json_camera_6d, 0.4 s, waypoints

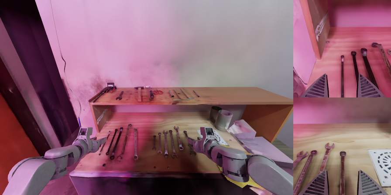R 297 264 684, 3 15 99, 100 1 -4, 59. L -298 268 696, 2 15 99, 100 0 -2, 59. Base. Camera 611, -1 -91 -41
{"right": {"position": [0.297, 0.264, 0.684], "rotation": [0.012, -0.988, 0.152, 0.999, 0.006, -0.035], "gripper": 0.059}, "left": {"position": [-0.298, 0.268, 0.696], "rotation": [0.003, -0.988, 0.152, 1.000, 0.000, -0.018], "gripper": 0.059}, "base": [0.000, 0.000, 0.000]}

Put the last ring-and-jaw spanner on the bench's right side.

{"done": true}
